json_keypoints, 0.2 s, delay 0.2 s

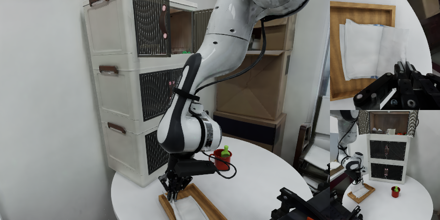R 494 239 103, 2 24 -97, 6 97 24, 9. Camera 14 494 589, 85 -44 -29, -47 -88 -6
{"arm": {"points": [492.5, 209.6, 219.2, 493.5, 224.4, 99.3, 495.4, 252.6, 106.3]}}

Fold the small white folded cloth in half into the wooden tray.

{"arm": {"points": [485.3, 171.0, 220.0, 488.8, 204.9, 104.6, 490.7, 223.5, 111.8]}}
